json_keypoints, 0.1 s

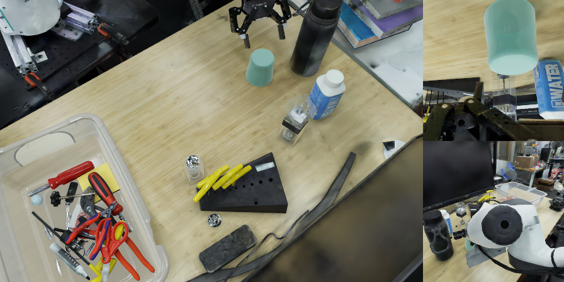R 559 328 113, 65 -34 -68, 49 87 3, 87. Camera 890 -225 823, -31 33 -89, 73 69 1
{"arm": {"points": [481.4, 369.5, 194.8, 532.6, 281.6, 111.5, 585.3, 375.2, 114.4]}}

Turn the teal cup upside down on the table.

{"arm": {"points": [459.6, 358.9, 271.9, 495.0, 277.1, 175.1, 547.6, 371.4, 174.8]}}
